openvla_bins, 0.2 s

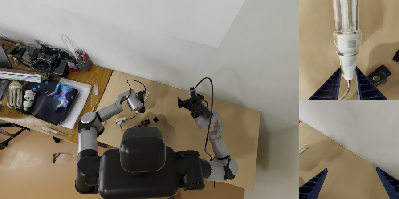R 242 -26 1186, -27 -52 81, 94 -31 11, 103. L -83 75 1301, 7 22 97, 88 44 -17, 31. Camera 1299, 0 -35 -94

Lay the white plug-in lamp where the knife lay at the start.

128 128 128 128 128 128 255 129 131 136 128 128 128 30
